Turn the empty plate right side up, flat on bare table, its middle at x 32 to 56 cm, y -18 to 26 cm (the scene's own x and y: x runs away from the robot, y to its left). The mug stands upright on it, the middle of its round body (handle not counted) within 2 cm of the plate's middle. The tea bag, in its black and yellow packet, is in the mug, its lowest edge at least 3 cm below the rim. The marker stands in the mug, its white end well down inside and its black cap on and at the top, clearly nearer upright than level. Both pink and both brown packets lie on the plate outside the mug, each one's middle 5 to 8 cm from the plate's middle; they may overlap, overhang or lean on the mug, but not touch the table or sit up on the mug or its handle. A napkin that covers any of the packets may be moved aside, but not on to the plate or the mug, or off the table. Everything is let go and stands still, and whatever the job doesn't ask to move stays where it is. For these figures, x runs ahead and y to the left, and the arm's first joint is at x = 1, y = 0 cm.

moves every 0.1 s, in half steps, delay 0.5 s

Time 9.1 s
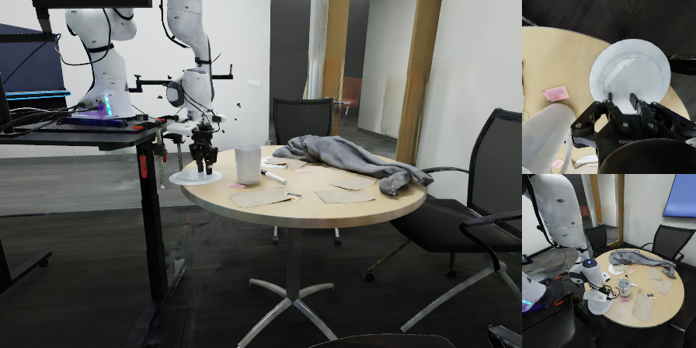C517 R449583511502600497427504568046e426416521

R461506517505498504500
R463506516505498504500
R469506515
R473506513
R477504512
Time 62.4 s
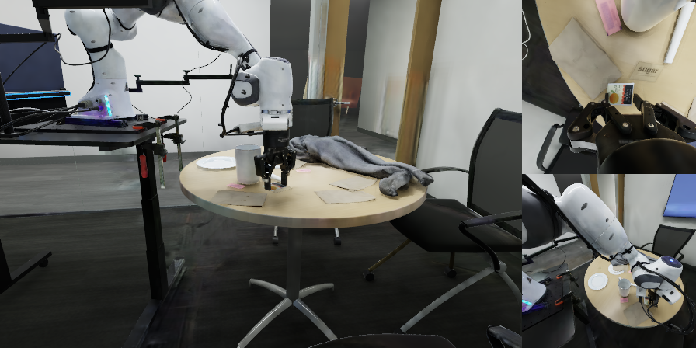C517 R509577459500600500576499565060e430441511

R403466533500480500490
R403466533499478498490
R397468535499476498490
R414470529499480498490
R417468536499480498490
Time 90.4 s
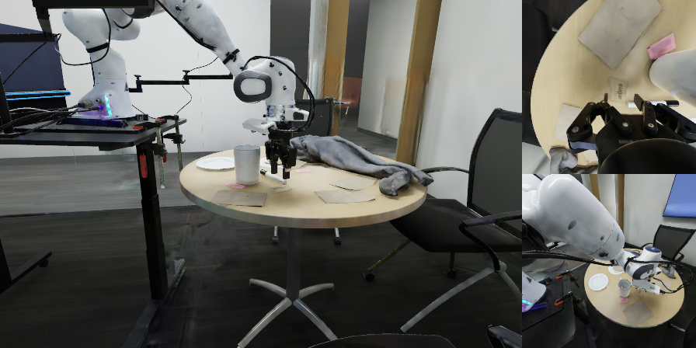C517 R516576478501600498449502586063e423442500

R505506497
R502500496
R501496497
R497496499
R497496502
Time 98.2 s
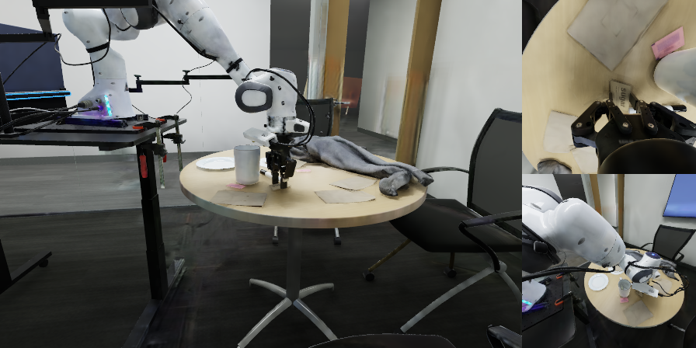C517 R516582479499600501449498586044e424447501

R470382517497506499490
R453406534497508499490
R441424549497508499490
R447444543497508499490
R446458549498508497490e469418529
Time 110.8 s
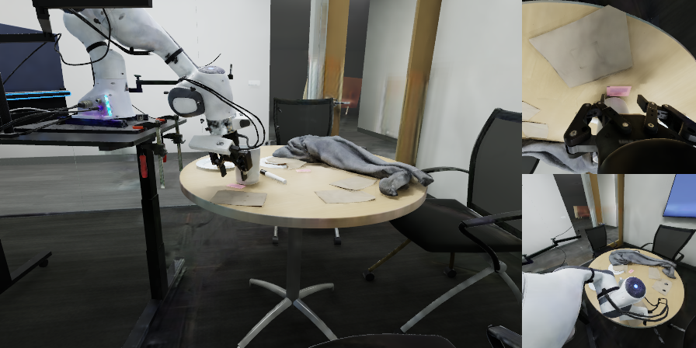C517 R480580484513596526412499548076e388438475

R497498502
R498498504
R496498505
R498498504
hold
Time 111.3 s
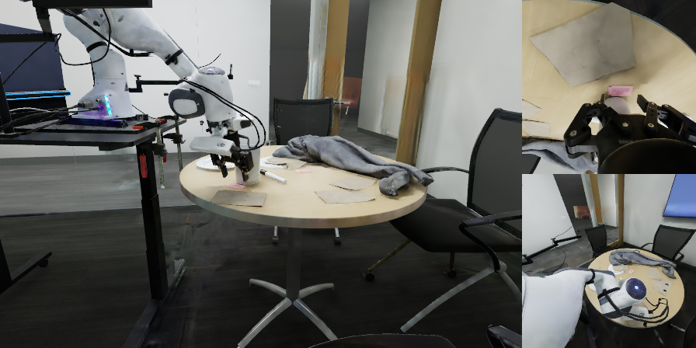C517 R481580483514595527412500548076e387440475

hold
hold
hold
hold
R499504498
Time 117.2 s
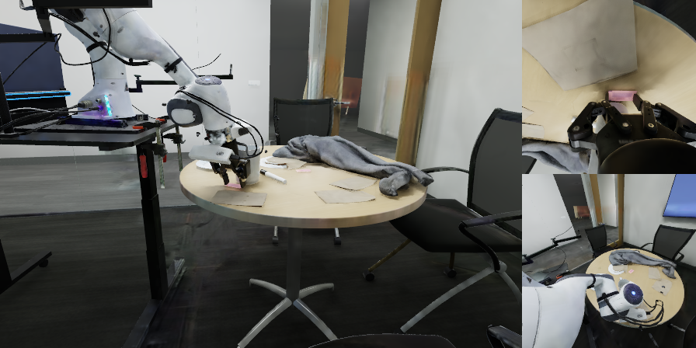C517 R480585484516595528411501546060e387442474

R437456561499524506490
R447464574499528506490
R458470579497532507490
R469476579495532508490
R480478588495534508490
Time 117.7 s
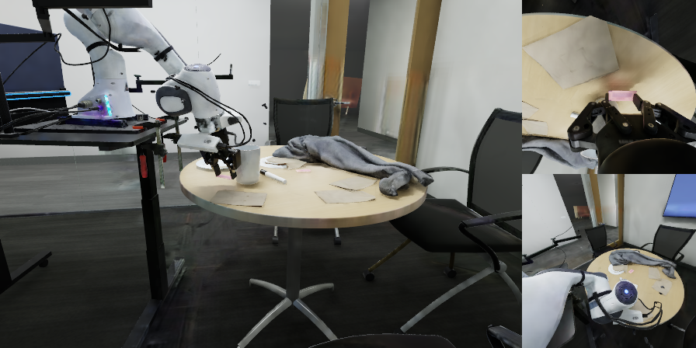C517 R471577487516595526415501552060e383432475

R491478591494536509490
R497478585494536509490
R508480587494538509490
R516480589494540509490
R520482587495540508490
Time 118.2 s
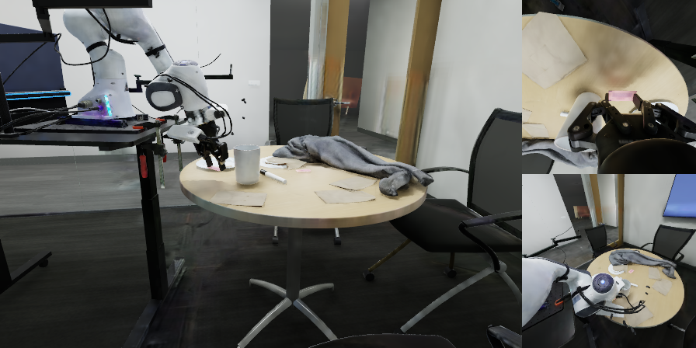C517 R463575499518596523423499564060e388423481

R523486592495542508490
R526488593495542508490
R523492592496544509490
R521496593496544509490
R520498591496544509490
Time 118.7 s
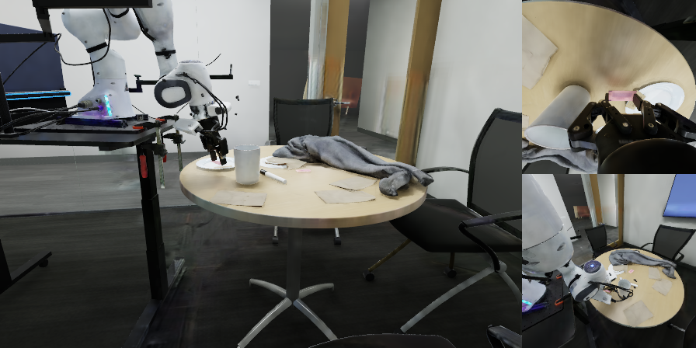C517 R465574516518597515440499580060e411415501

R516500585498542508490
R513508580498540508490
R508514568498538508490
R504518554498534508490
R498518534500524507490
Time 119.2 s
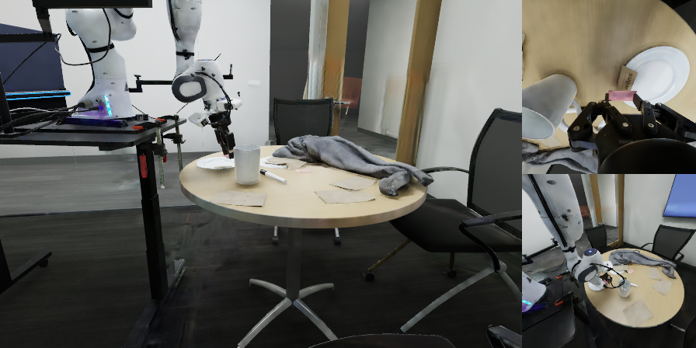C517 R472573532518598509457500590060e425411524

R497524525501520509490
R495530518499520510490
R496534517499518510490
R494536520499516510490
R492540521501514509490
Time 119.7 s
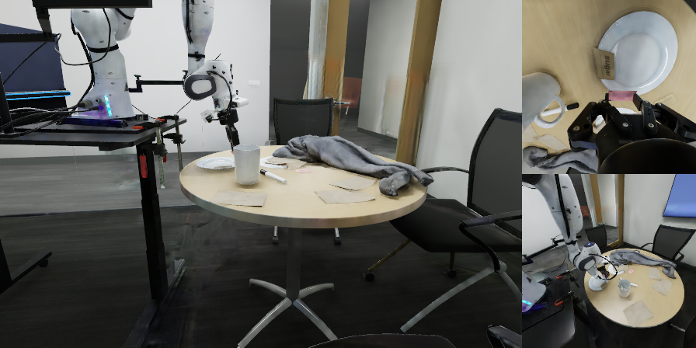C517 R477572547517598504475501597060e429411542

R491544515501512509490
R489546509500512507490
R489542505500510507490
R488538503500508507490
R487536506502508506490
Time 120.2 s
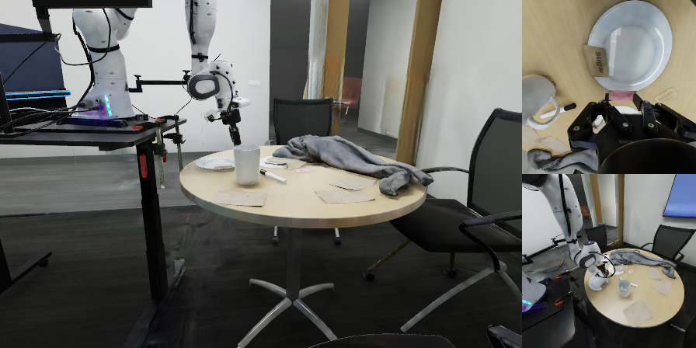C517 R478573550516599502482501598060e430412547

R488532503502508506490
R488530503502508506490
R488526503502508506490
R487524506502508506490
R487524506502508506490
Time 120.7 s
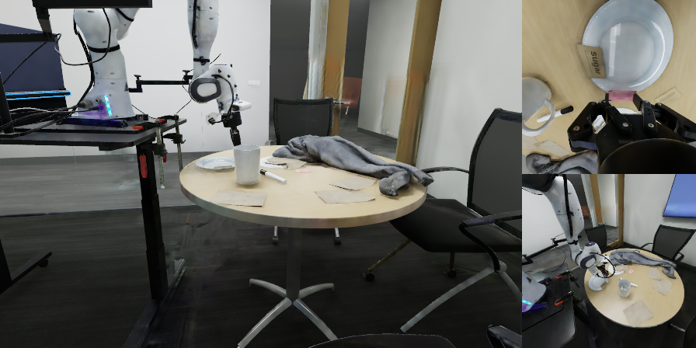C517 R479576551516599501484501599060e432414549

R487524506502508506490
R487522506502506506490
R491516508500504504490
R495510508
R500502504
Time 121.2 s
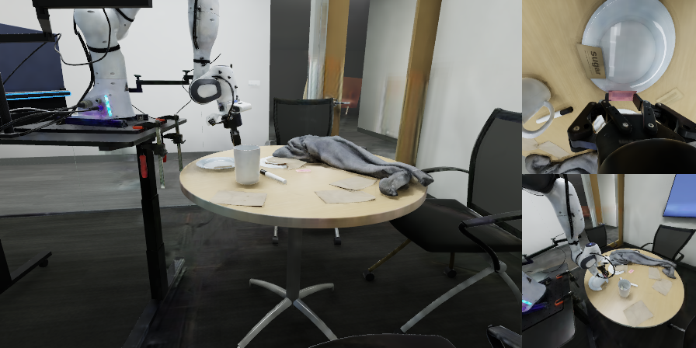C517 R479577551515599501484501599060e432415549

hold
R502496499
R499496498
R498496497
R496496498
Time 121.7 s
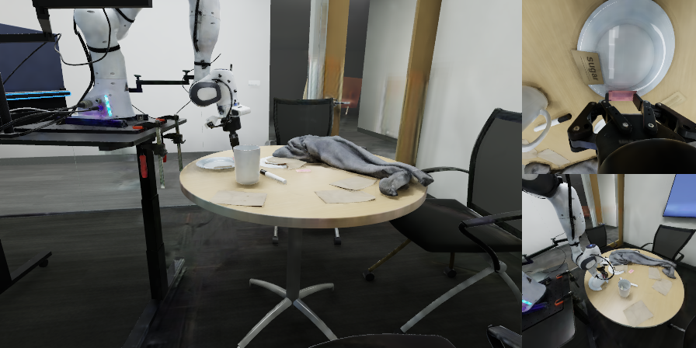C517 R477581552513599501487500599060e433417550

R496496498
R496496498
R496496498
R496496498
R496496498
R496496498
R499496498
R499496498
R499496498
R499496498
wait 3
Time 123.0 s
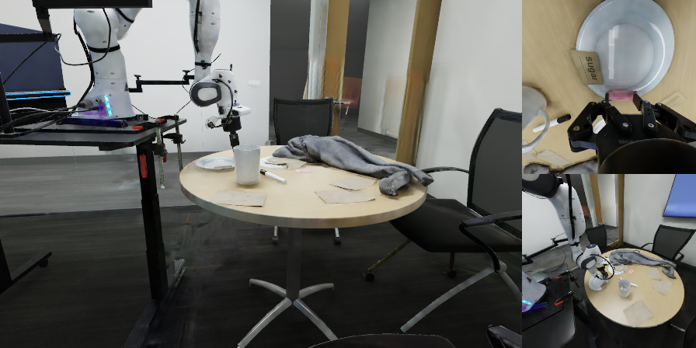C517 R477581552513599501487501599060e433417550

R501500502500500500514
R500500500500500500513
R500500500500500500513
R500500500500500500507
hold
R500500500
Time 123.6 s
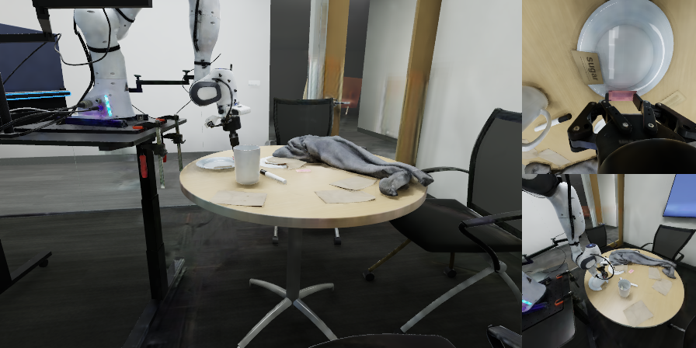C517 R477580552513599501488501599060e433417550

hold
hold
hold
hold
hold
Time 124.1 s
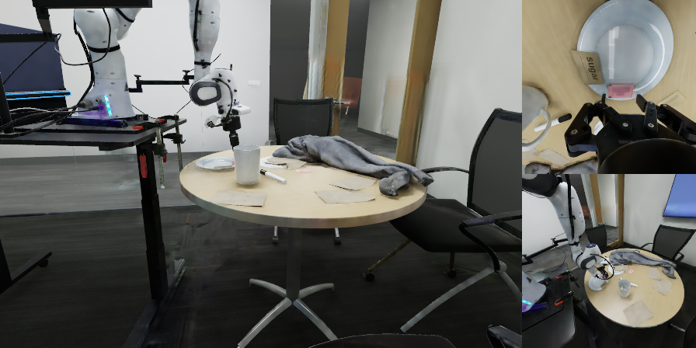C517 R477580552513599501488501599072e433416550

R500494500
R500488500
R503478508501506502500
R501470513501510502500
R500464533502522506500
R500460552503530508500
R501466580504540510500
R503474598504546510500
R499486577503536508500
R500494578501538509500
R504502578501542509500
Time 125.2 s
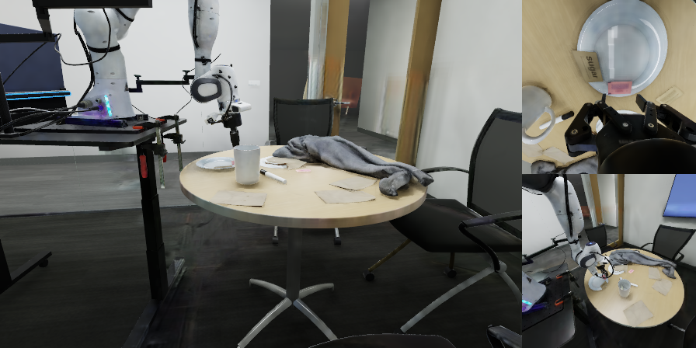C517 R478576553512599501493500600072e431413551

R509504563501538509500
R514506574501540509495
R515508576501540509495
R515508564502536506500
R516518559500532504500
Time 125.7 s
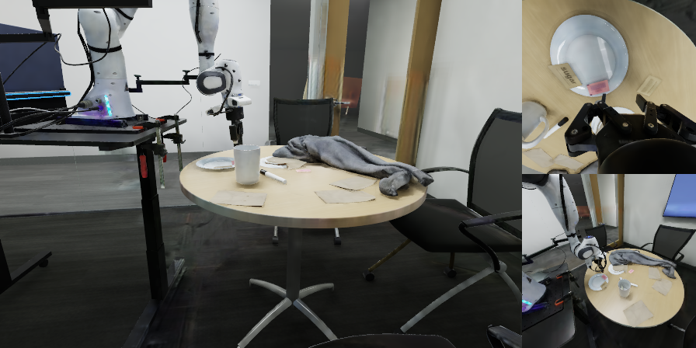C517 R477572567507600500516499599072e428409561

R514526548499528506500
R513532539499526506500
R514534529498520504500
R512538523499516503500
R512540519499514503500
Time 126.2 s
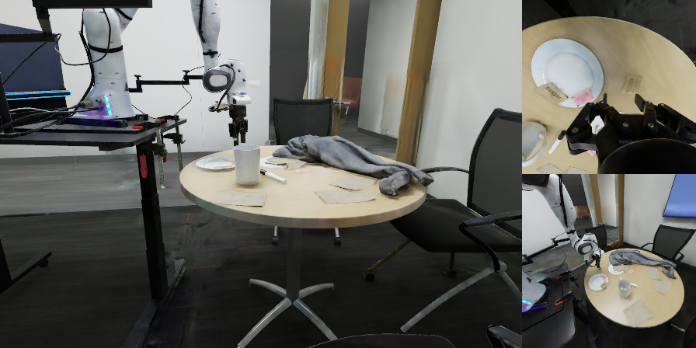C517 R478571581503600500538499593067e426409569

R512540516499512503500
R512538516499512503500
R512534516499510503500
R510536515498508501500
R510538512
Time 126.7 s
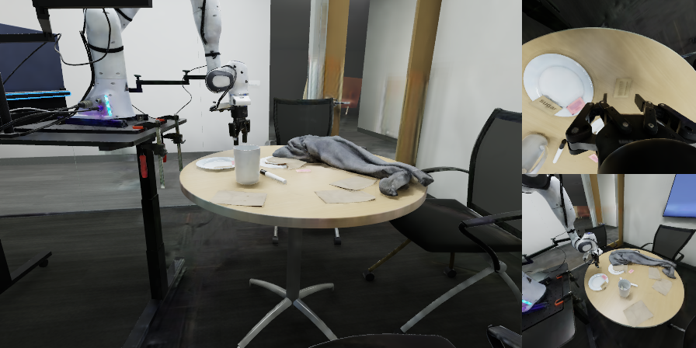C517 R478573587501600501549499587067e425410574

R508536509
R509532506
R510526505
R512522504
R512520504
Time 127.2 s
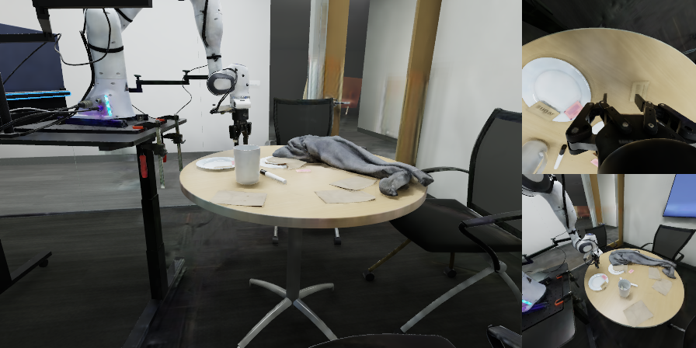C517 R478576589500600501552500585067e427413575

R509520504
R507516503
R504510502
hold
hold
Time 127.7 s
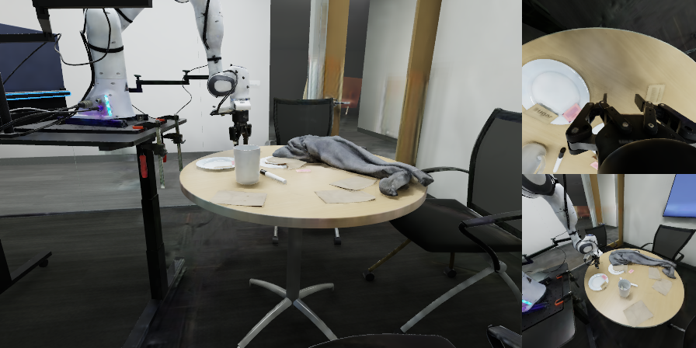C517 R479578589499600500553500585067e427415576

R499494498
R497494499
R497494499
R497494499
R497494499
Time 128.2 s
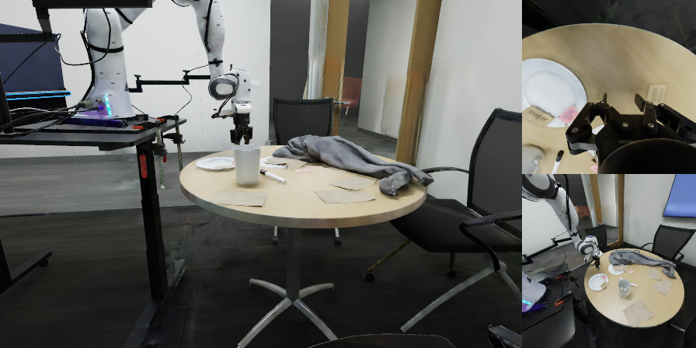C517 R480580590499600500554500584067e428417577

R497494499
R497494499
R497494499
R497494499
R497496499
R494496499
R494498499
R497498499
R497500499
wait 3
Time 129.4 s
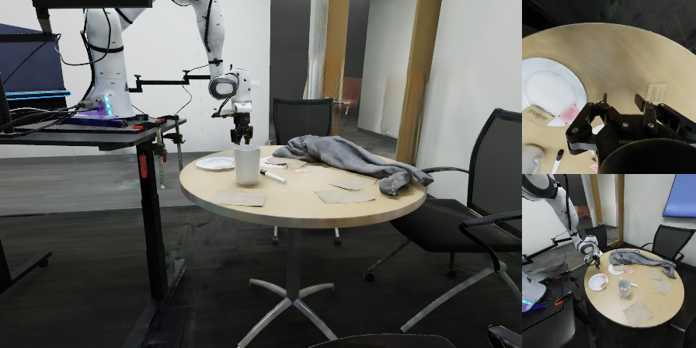C517 R480580590500600500554500584067e428417577

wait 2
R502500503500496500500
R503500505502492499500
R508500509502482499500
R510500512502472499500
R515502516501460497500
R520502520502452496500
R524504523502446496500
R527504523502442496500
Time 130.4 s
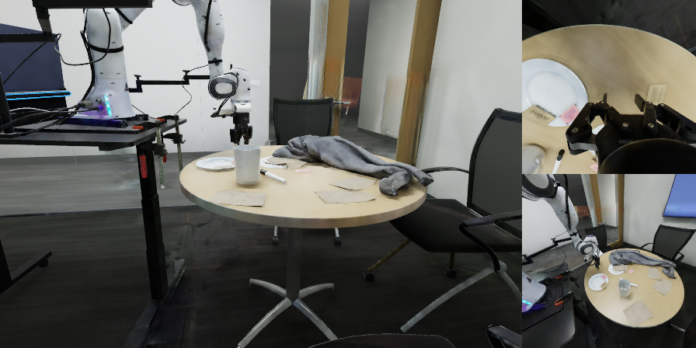C517 R479580590499600500553500585067e428417577

R527506523502440496500
R527508523502440496500
R528510525502440496505
R528512525502440496505
R528516525502440496505
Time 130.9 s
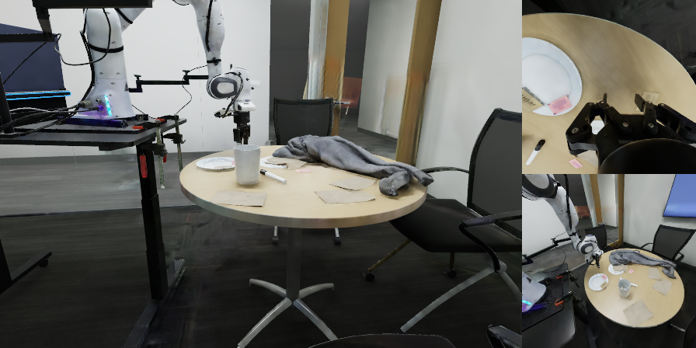C517 R480579593501600500531500595067e428417576

R528518525502440496500
R527520523502440496500
R527522523502440496500
R528522525501440497500
R528522525501440497500
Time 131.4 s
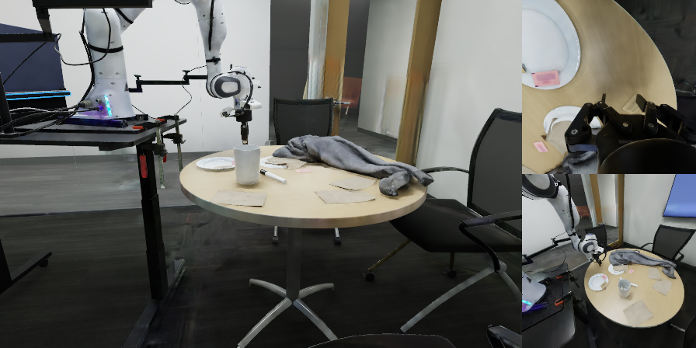C517 R483577597503600502495498600072e429417574

R526522526501440497505
R526522526501440497505
R527522523501440497505
R527520523501442497500
R522520517500458500500
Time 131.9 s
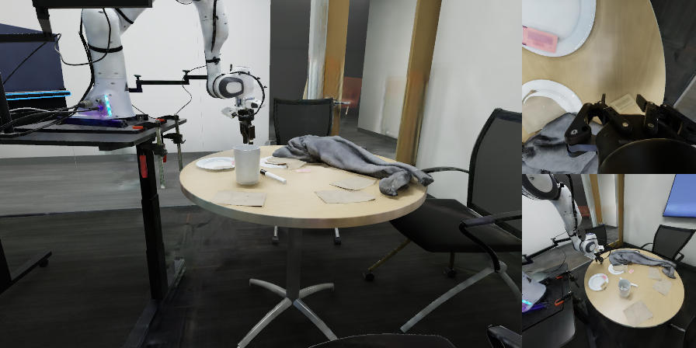C517 R486577601505600504459498591073e431418570

R521520515500462500500
R521522515499462498500
R520522516501462497500
R520522516501462497500
R520522516502462499500
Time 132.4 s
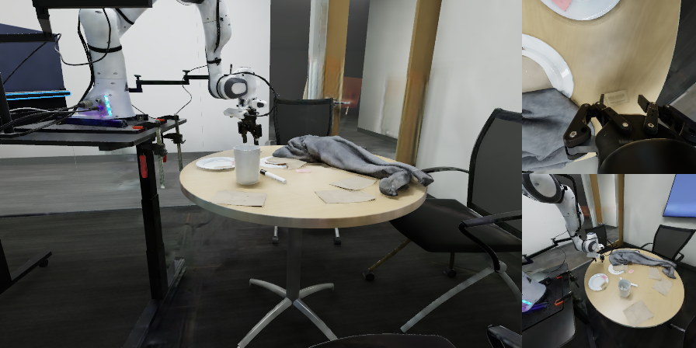C517 R489577605505600507430499572078e433421566

R520520513500468500500
R518520510500476500500e512528492
R516520506500484500500
R510520505500490500500
R508520505
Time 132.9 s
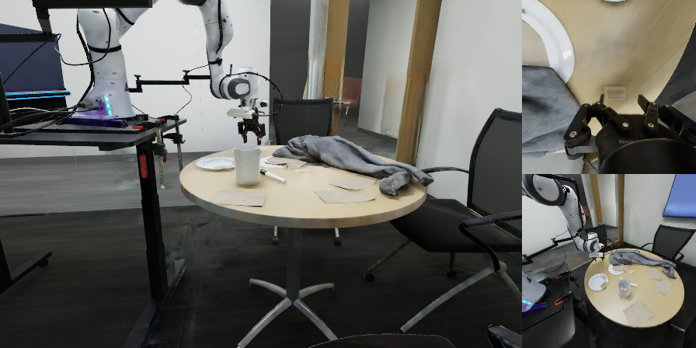C517 R491577608505600508416500555078e434422564

R508518505
R509518504
R509516504
R507512503
R504508502
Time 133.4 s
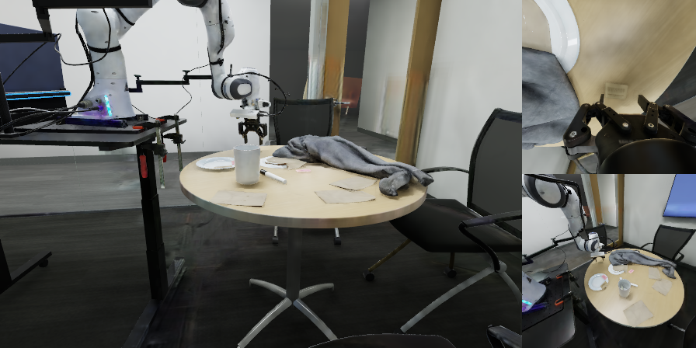C517 R492578609505599509410500544078e435424562

hold
hold
R499496498
R499496498
R499496498
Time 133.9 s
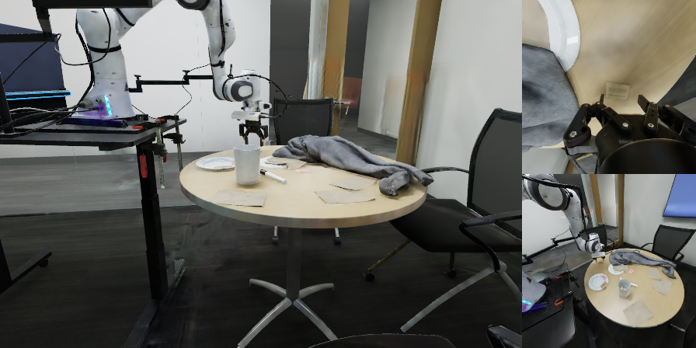C517 R493580609504600509410500543078e436426562

R497496499
R497496499
R497496499
R497496499
R497496499
R499496498
R499496498
R499496498
R499496498
R499496498
R497498499
R496498498
R496500498
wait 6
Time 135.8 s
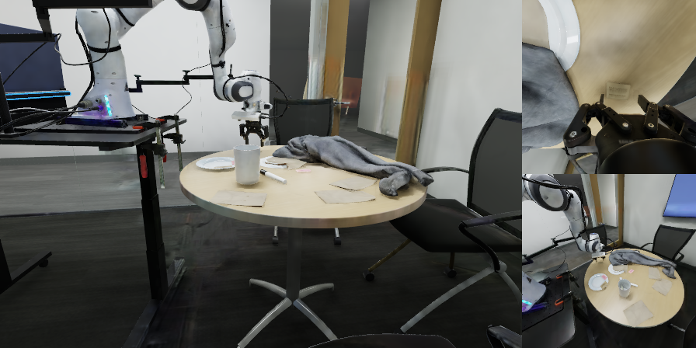C517 R494580610504599509410500543078e436426562

R504506500
R507510500499502498500
R509516499499504498500
R512520500501506497500
R515526502501506497500
R516530506501506497500
R515534509502506496500
R516538511502504496500
R517538513502504496500
R517538513501504494500
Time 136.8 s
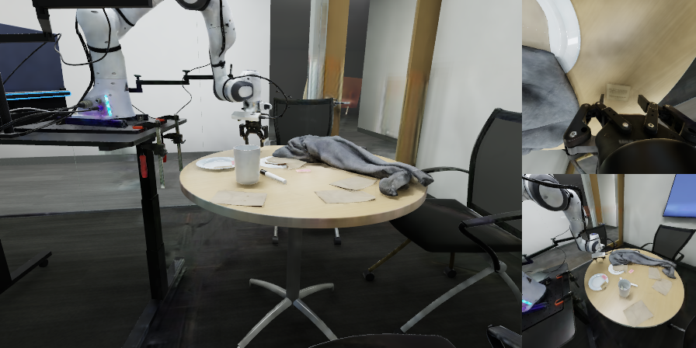C517 R494580608504600509410500544078e436426562

R517538513501504494500
R517538513501504494500
R516536514502504496500
R516536514502504496500
R517534513502504496500
